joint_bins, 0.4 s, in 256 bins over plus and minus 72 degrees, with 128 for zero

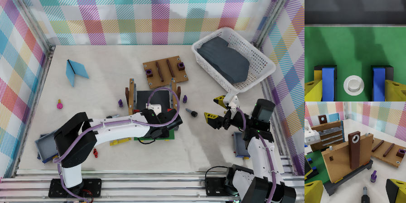R joints -18 54 23 -2 -68 -31, 259 -227 190, 59 78 -21, 80 -60 1, 69. L joints -64 107 74 -46 -22 -62, 224 -5 72, 41 1 -91, 2 -100 0, 66. Camera -159 -6 967, 50 1 -87, -1 -100 -1

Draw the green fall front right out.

128 128 128 128 128 128 189 128 128 128 128 128 128 175
